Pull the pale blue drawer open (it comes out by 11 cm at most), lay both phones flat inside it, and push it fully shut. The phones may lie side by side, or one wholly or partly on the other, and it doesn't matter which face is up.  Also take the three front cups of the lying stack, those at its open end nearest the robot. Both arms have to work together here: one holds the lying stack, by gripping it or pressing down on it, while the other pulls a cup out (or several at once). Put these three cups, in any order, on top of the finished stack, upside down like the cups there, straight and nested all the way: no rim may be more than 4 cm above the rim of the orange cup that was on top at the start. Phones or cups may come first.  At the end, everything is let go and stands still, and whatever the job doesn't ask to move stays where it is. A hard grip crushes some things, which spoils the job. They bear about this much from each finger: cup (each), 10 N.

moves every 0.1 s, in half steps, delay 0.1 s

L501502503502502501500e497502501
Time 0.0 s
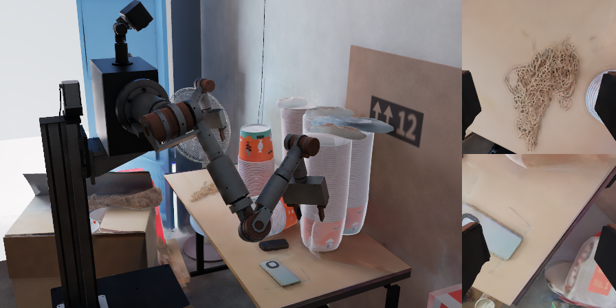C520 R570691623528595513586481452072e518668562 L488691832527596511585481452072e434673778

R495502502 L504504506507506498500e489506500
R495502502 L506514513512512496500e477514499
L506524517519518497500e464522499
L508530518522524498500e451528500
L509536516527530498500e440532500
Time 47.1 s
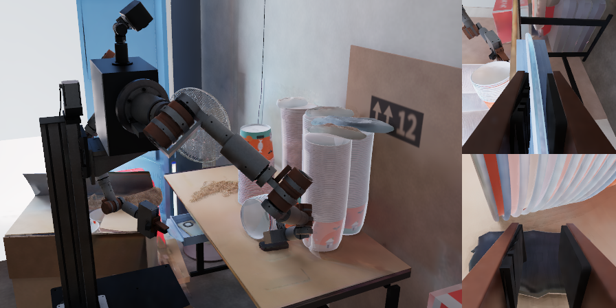C520 R547737671478553582597500526022e534648559 L435756720577515437487599509009e343678782

R490512492500492500500
R483510483500484500500
R486510481500484500500
R484508481500484500500
R483504478500482500500
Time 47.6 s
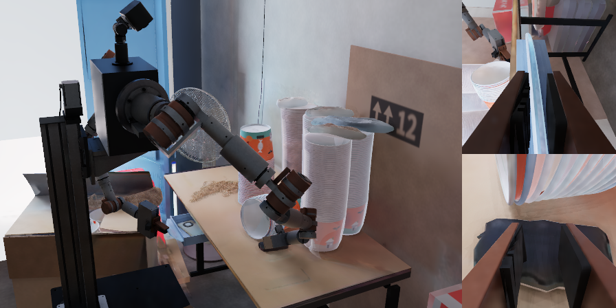C520 R544739668470552580593499536022e533650562 L435756720577515437487599509009e343678782

R484500481500484500500
R484500481500484500500
R500500500500500500500
R500500500500500500500
R489506485500492500500
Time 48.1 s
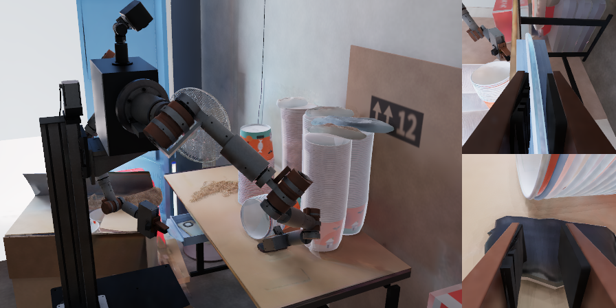C520 R542739666463552577590499544022e534650563 L435756720577515437487599509009e343678782

R497504492
hold
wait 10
R496502494500496500500
R492502488498494499500
R489500485498492499500
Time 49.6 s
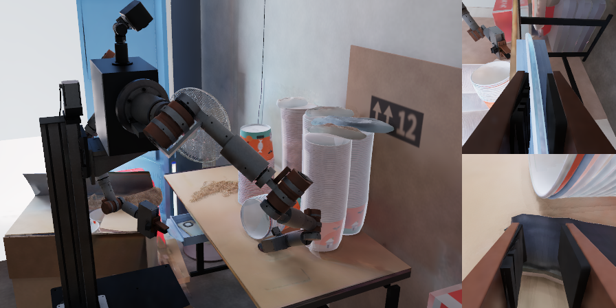C520 R540739664460552575588498548022e534650563 L435756720577515437487599509009e343678782

R485502479500488500500
R490502487500494500500
R490500487499494502500
R485500479499490502500
R490502483500492500500
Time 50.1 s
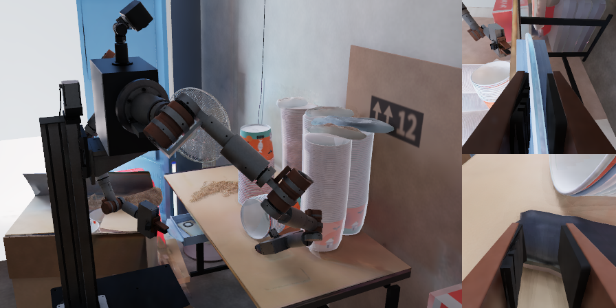C520 R537739660453552572583499555022e534649563 L435756720577515437487599509009e343678782

R489500485500492500500
R485502479500490500500
R489500485500492500500
R498488495498502499500
R500476500497510501500
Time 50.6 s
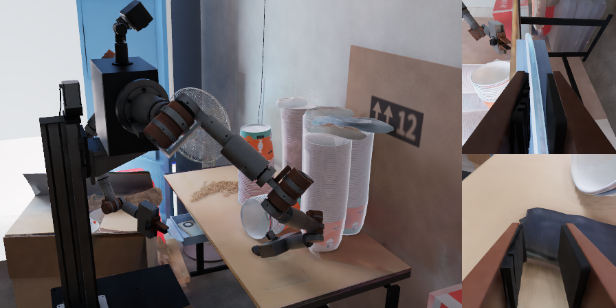C520 R534739656449552568580499561022e534649562 L435756720577515437487599509009e343678782

R498480499495522502540
R498492499493532502540
R494496498493532502530
R494496498490532503510
R496494499490534503500
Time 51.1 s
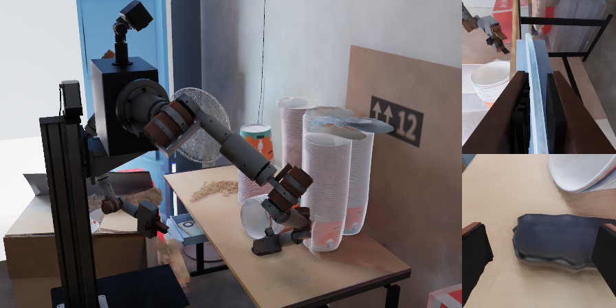C520 R534736656466556576592503539069e534643550 L435756720577515437487599509009e343678782

R496494499493532502500
R494494500493532502500
R496494500492532503500
R495492502493532502500
R497492503493532502500
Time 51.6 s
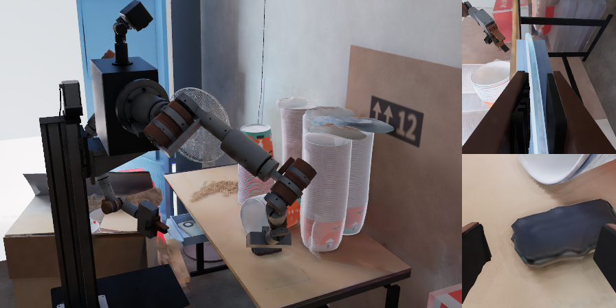C520 R533735656490562578600508506071e536635546 L435756720577515437487599509009e343678782

R494490504493530502500
R500490506491532501500
R497492507491532501500
R497492507493532502500
R494494504492532503500
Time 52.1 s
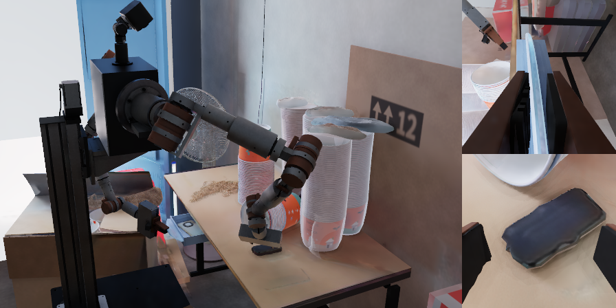C520 R533734657514567573596508473071e547625561 L435756720577515437487599509009e343678782

R494494504492532503500
R494494504493532502500
R494496504493534502500
R493494506492534503500
R491494505492532503500
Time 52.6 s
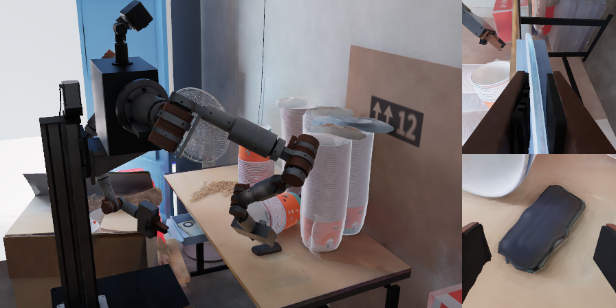C520 R533732657535572559582506444071e548629570 L435756720577515437487599509009e343678782

R493494506493532502500
R491496505494532504500
R492496503494534504500
R494496504493534502500
R491496505492532503500
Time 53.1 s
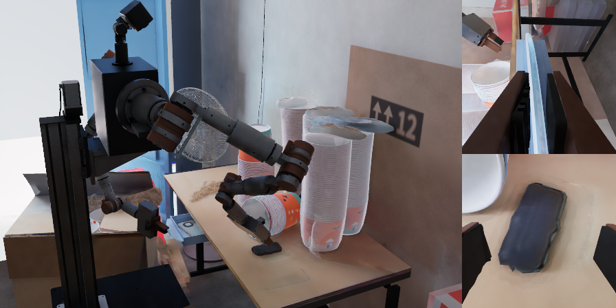C520 R533730658550576541560503420071e545637579 L435756720577515437487599509009e343678782

R491496505492534503500
R496496505497520501500
R493500506
hold
hold
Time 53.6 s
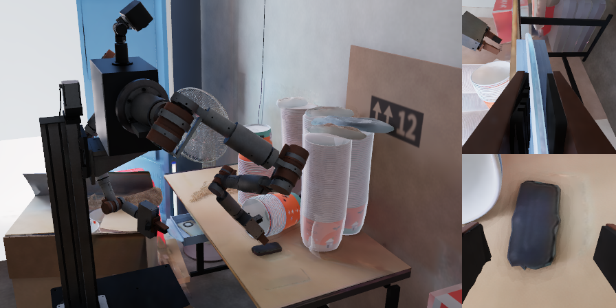C520 R531730659555579528545501411071e542643587 L435756720577515437487599509009e343678782

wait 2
R504510506500504500500
R506520511500510500500
R506524513499512502500
R503516510499508502500
R503516508500506500500
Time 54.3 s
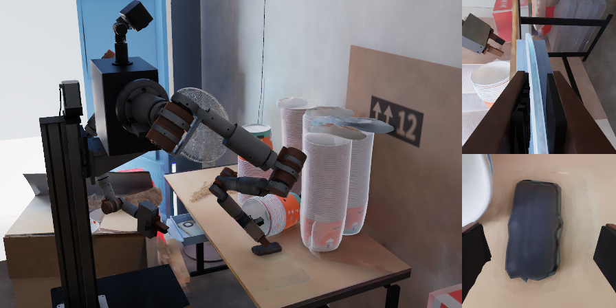C520 R533733661556579525539501408071e540646589 L435756720577515437487599509009e343678782

R507522509500506500500
R505520509500506500500
R504520506
R505524504
R508526501
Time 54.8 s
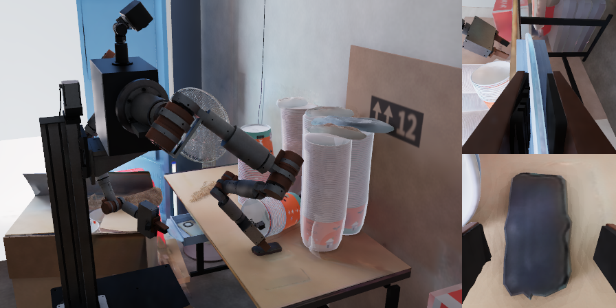C520 R534739662557579522535500406071e538649591 L435756720577515437487599509009e343678782

R510526502
R506516502498500499495
R500504500498500499495
R499500502500500500491
R500500500500500500491
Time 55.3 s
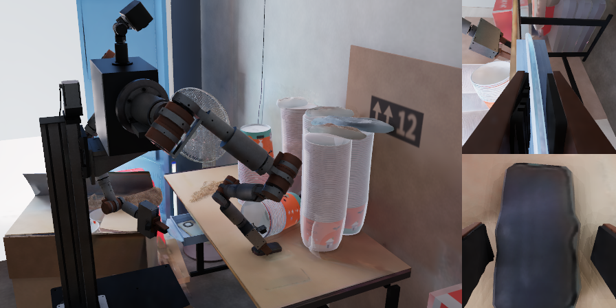C520 R536743663558579521535500406065e537650592 L435756720577515437487599509009e343678782

R500500500500500500491
R500500500500500500491
R500500500500500500491
R498500499500500500495
R500500500500500500495
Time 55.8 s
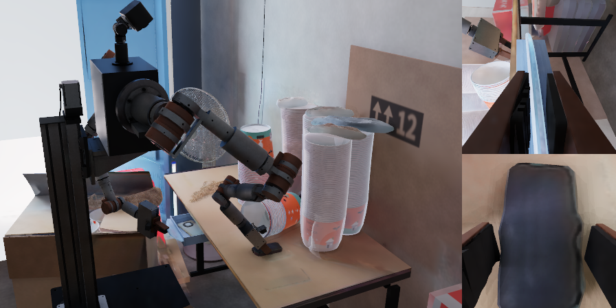C520 R536743663558579521535500406058e537650591 L435756720577515437487599509009e343678782

R498484488500500500495
R494468476500500500506
R484460470500498506500
R476458469498496510500
R460452465495492517500
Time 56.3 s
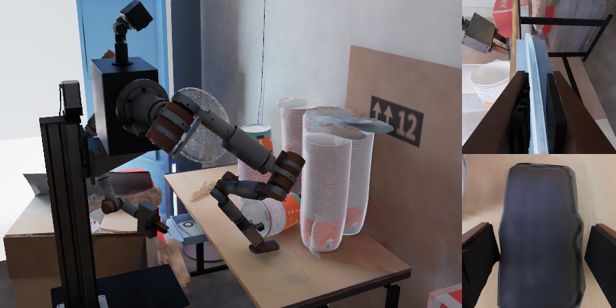C520 R532737658555581522536501407058e539647587 L435756720577515437487599509009e343678782

R444446463492490525500
R442444462492490527500
R444444463493490527500
R444444463493490527500
R444442463492490525500e526440482
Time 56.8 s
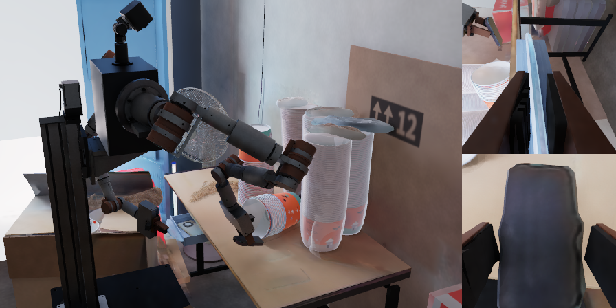C520 R516723647532593519544503410058e546636579 L435756720577515437487599509009e343678782

R469466479497494514500e517460496
R497490497
hold
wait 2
R498502510e498508510
R495512541501496496500e490528530
